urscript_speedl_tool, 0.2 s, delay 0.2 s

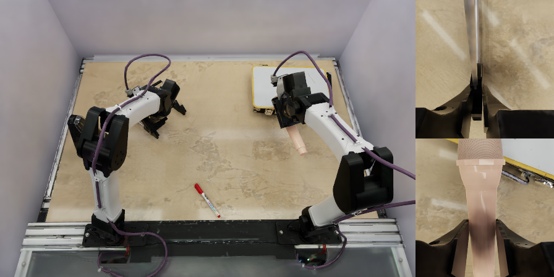R 273 830 526, 5 85 52, 94 -21 26, 34. L -218 916 546, -49 83 28, 65 14 74, 13. Camera 959, 0 88 48, 100 0 0

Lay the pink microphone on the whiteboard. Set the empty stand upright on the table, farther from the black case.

speedl(in_tool([0.072, 0.073, 0.057, 0.26, 0.09, -0.45]), a=5) # right
rq_move(255) # right
speedl(in_tool([0.072, -0.011, 0.055, -0.01, 0.01, 0.01]), a=5) # left
rq_move(255) # left
